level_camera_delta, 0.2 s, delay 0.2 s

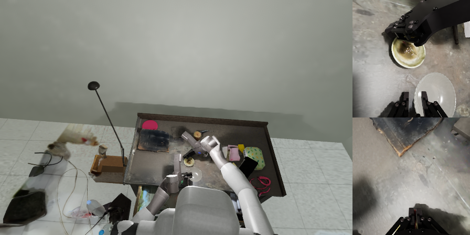R 93 1177 591, -51 86 11, 60 25 76, 4. L 116 1181 468, 45 74 51, 89 -44 -15, 22. Camera 1203, 2 78 62, 100 -3 0

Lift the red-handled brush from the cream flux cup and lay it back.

R503493499500500500510 L496494496500500500501
